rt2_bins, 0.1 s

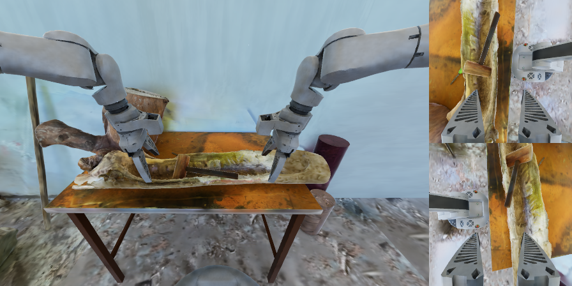R 349 -182 211, 18 13 -98, 98 -6 17, 119. L 348 250 212, 18 -13 -97, -98 -7 -17, 119. Base. Camera -116 24 581, 86 -1 -50, -1 -100 1

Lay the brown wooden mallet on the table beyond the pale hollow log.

0 128 128 128 128 128 128 2 128 128 128 128 128 128 2 132 127 128
